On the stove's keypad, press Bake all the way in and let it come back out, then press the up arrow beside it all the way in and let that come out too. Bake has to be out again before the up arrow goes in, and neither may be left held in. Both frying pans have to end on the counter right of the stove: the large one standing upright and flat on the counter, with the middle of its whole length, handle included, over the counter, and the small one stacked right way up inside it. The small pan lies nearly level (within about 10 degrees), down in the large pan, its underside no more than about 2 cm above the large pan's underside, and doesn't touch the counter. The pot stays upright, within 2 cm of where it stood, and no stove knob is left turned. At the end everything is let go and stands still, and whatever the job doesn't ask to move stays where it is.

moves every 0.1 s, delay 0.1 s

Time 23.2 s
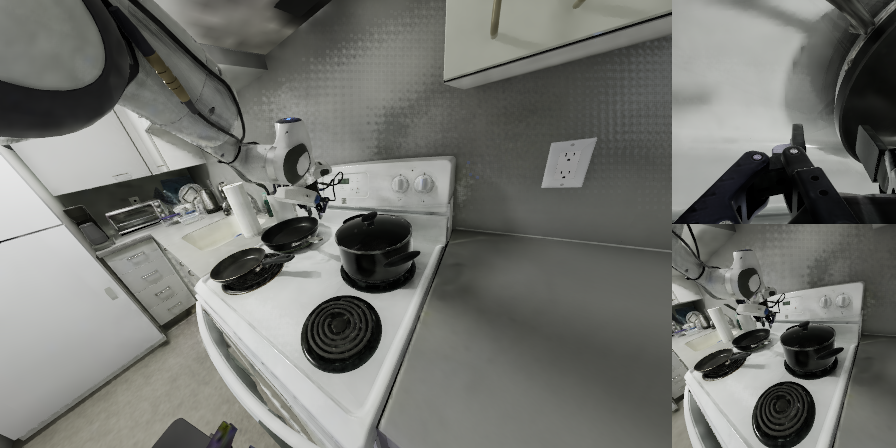C525 R465567422493592538410478537041e443476286

R487508505499494508500
R488506505499495508500
R488506504499495508500
R487506504499494508500
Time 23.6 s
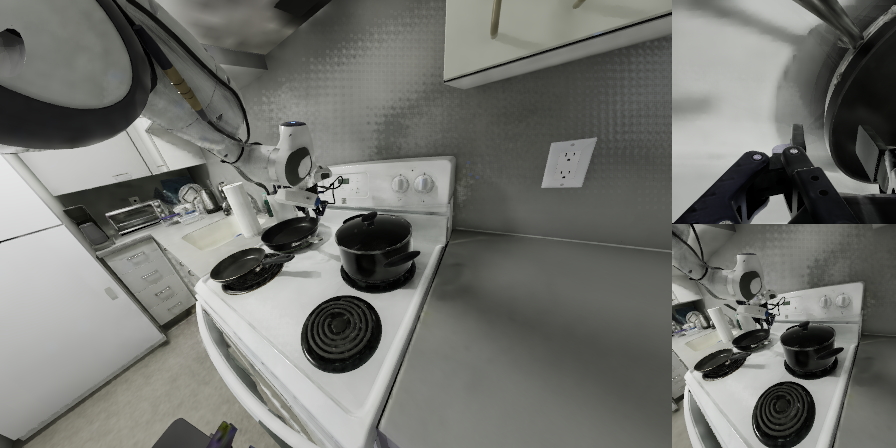C525 R462569422488593536410475535041e444477287

R488505504499494508500
R491503505500495507500
R493501506501496506500
R495500506501497505500
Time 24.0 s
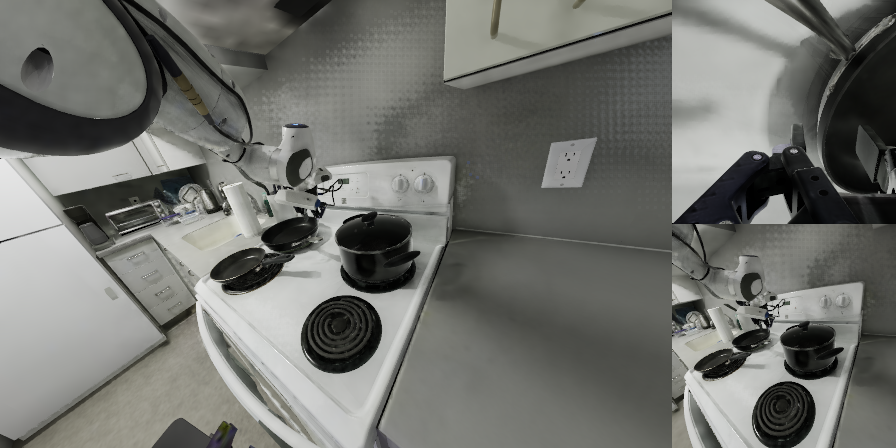C525 R460571422484593534410473533041e445478288

R495500505501497505500
R495500505501497505500
R496500504501497504500
R498501503501498502500
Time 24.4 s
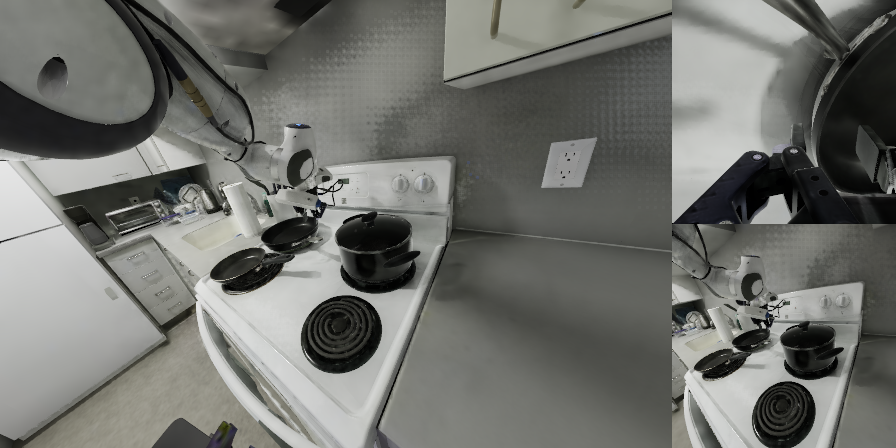C525 R459571423481592534410470532041e445479289

R499501502
hold
hold
hold
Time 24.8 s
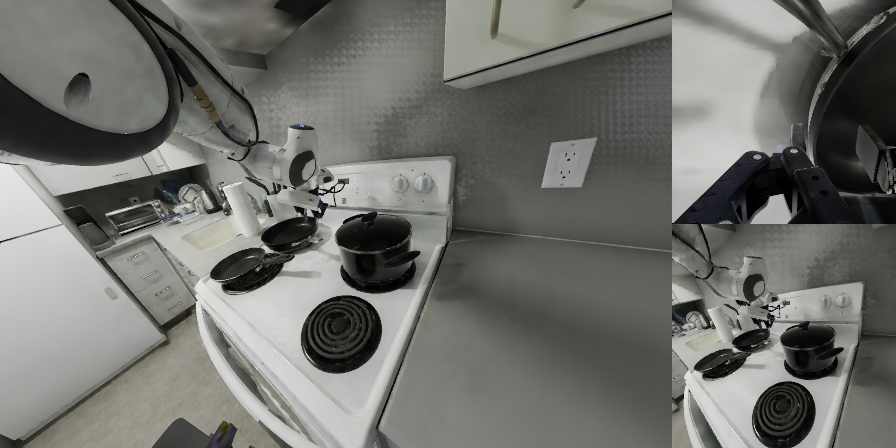C525 R459571423479592534410468530041e446480289

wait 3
R500506507
R501512514
R501521523500501500500
R501528530
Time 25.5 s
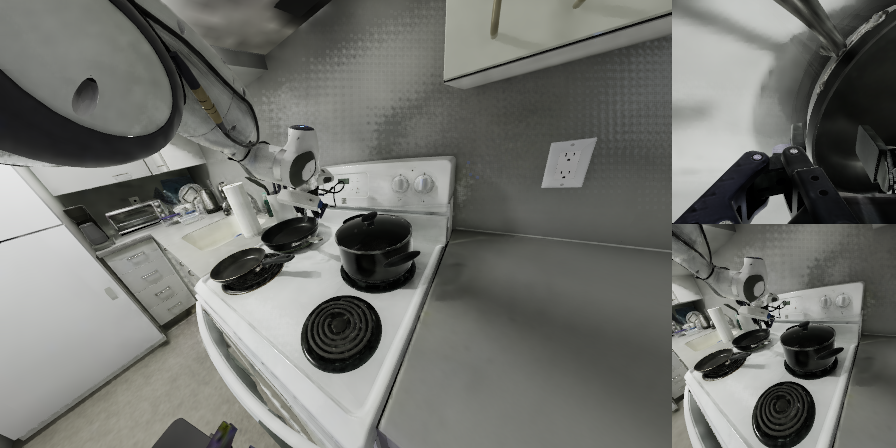C525 R459572424479592534410468530041e447481290

R500535532
R500538532
R499540529500502497500
R498539526500503497500
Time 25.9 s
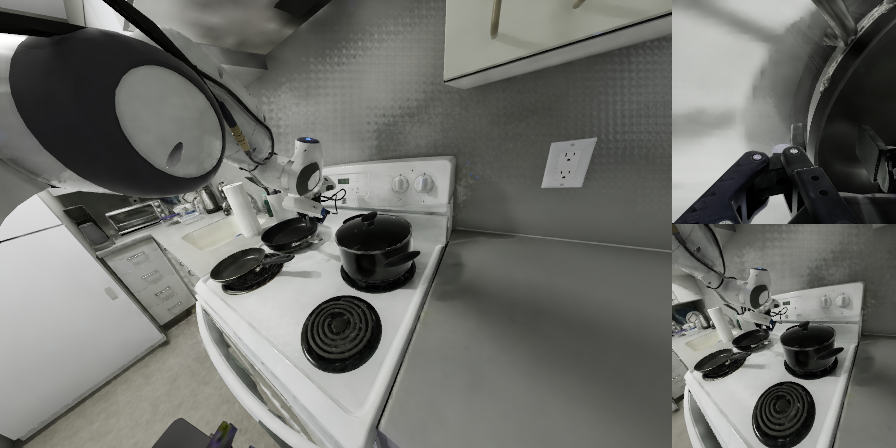C525 R457580431476591534411466529041e449488297

R498534522500503496500
R499529518500503496500
R501518514500503496500
R503509510500503496500
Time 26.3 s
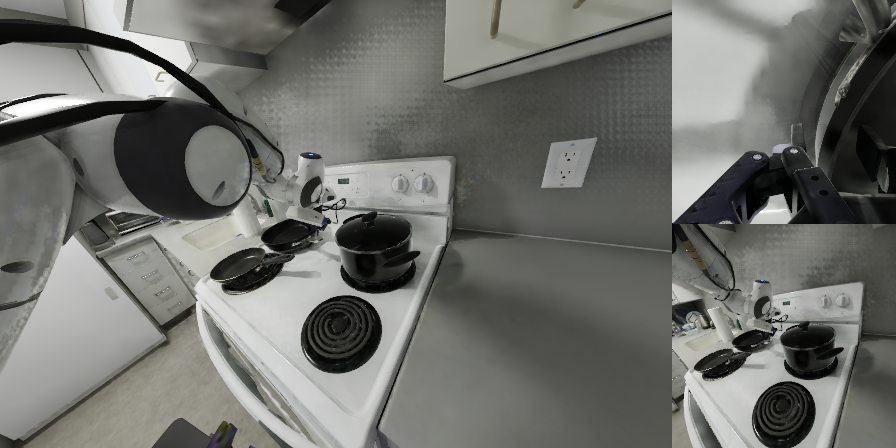C525 R455590436476591534411465529041e449495302

R505504507500503496500
R505501506500503496500
R504502505500503496500
R504503504499503496500
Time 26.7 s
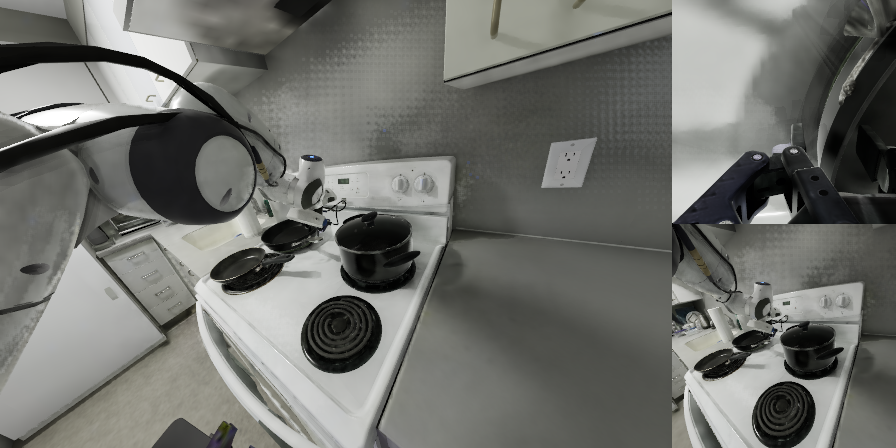C525 R456591437476591534411465529041e449497303

R502503503500502497500
R501502503
R501502502500501499460
R501502501500500499460
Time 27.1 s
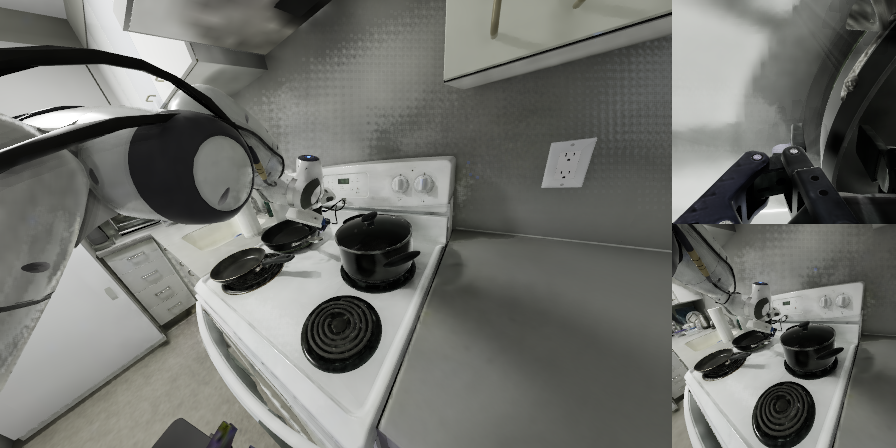C525 R456592438479592534410468531041e448497304

R501501500500500500460
R501500500500500500476
R500499500500500500491
hold
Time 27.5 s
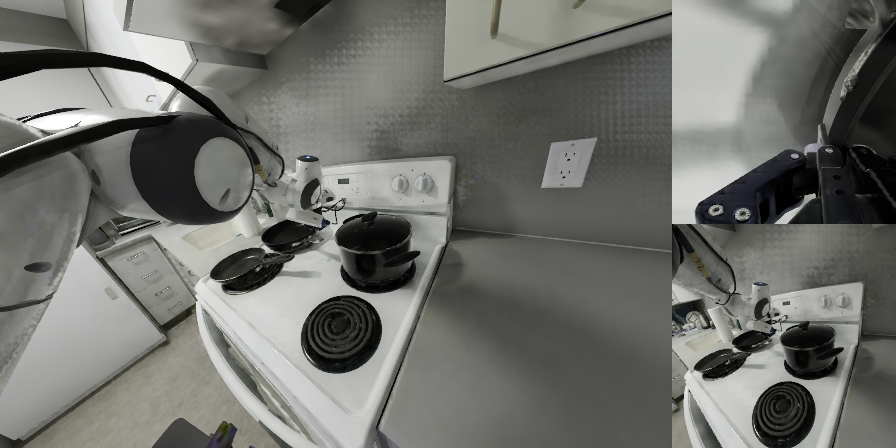C525 R456592438480592534410469532004e448497304

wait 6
R500491499
R500482499
R499469498
R498458496
R495446492
R490435490
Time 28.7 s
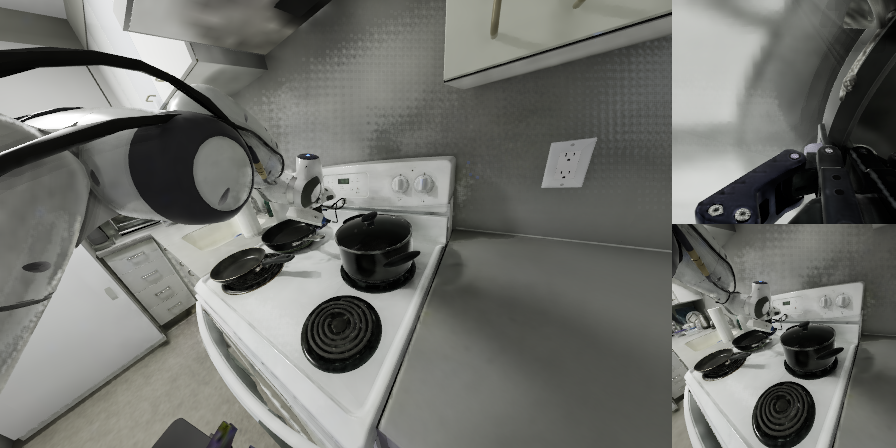C525 R457590438481592534410470531004e448496303

R488431488
R486433486
R486448487500502503496
R486463488500502503496
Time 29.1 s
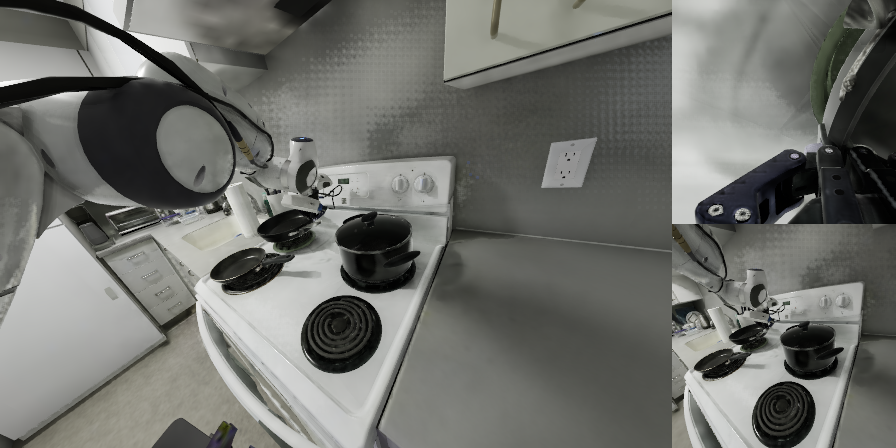C525 R457577437482592533409471530004e446491301

R487476490501502504496
R487482492501502504496
R488482493501502504496
R489480495502502504496
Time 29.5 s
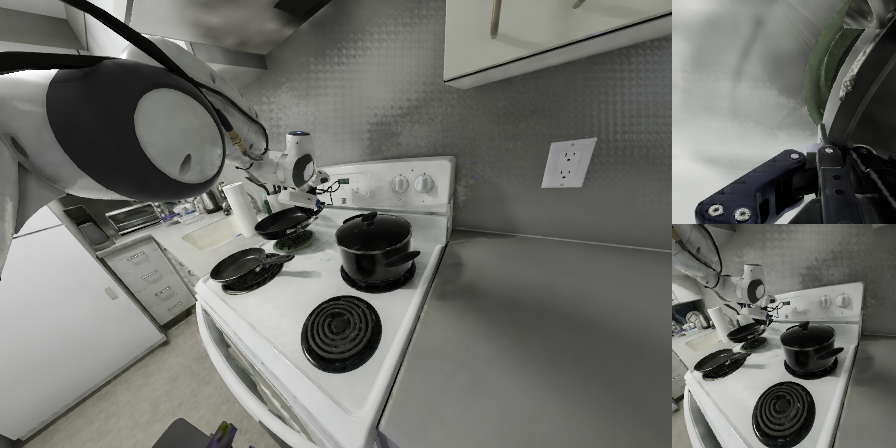C525 R456575435482593532409472530004e445489299

R491479495502502503496
R493482495
R497488496
R500496497
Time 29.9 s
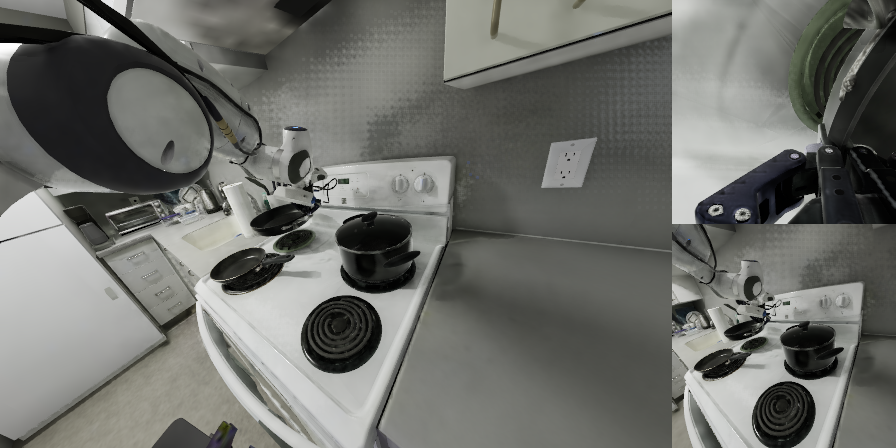C525 R453570434480592534410469531004e445486297

R502502500
R503506502
R502505504
R501503505
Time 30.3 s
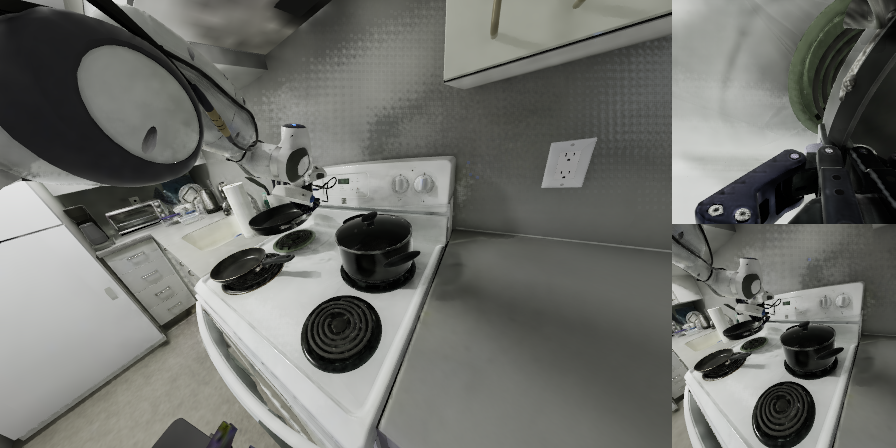C525 R453569433480592534411469532004e444485296

R500501506
R500501506
R499501506
R500501505
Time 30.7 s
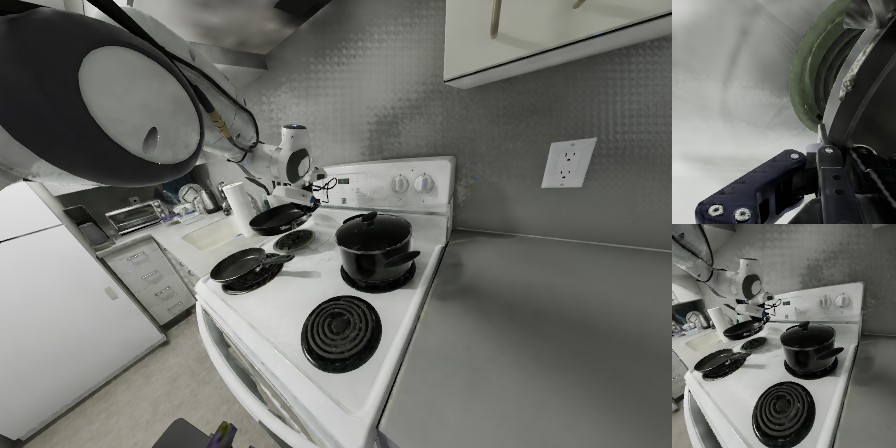C525 R454569433480592534411469532004e444485296

R500500505
R501499504
R501498504
R500498502
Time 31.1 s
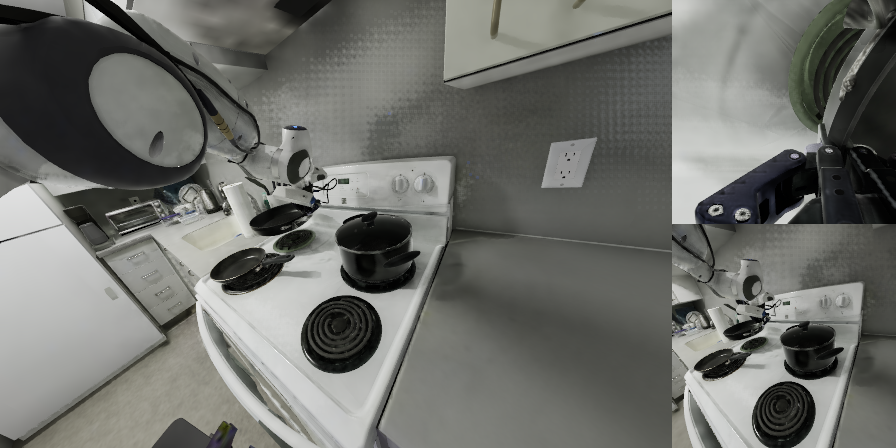C525 R454570434480592534411468532004e445485296

hold
hold
R499501499
R499501498
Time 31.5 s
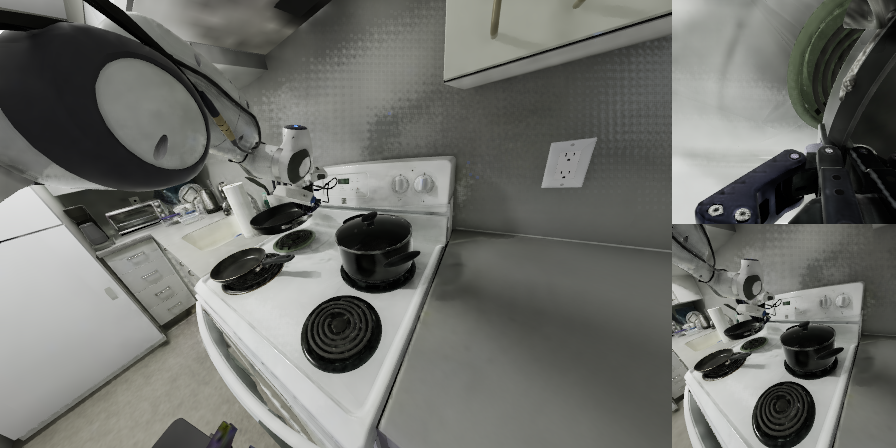C525 R454569434480591535411468532004e445486296

hold
hold
hold
hold
